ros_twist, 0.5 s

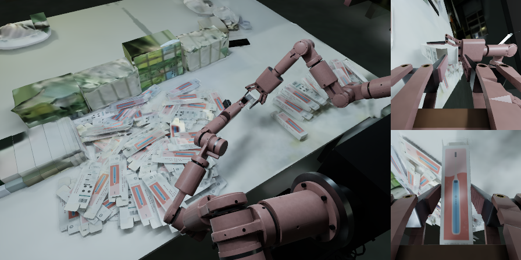R 533 -84 130, 23 43 -87, -90 -25 -37, 48. L 473 -10 229, 36 -91 -19, -27 -30 91, 29. Camera -84 573 962, 55 -33 -77, -51 -86 0

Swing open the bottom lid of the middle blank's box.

right_twist: {linear: {x: 0.000, y: 0.000, z: 0.000}, angular: {x: 0.00, y: 0.00, z: 0.00}}
right_gripper: {position: 0.037}
left_twist: {linear: {x: -0.006, y: 0.010, z: 0.004}, angular: {x: 0.19, y: 0.05, z: 0.08}}
left_gripper: {position: 0.036}
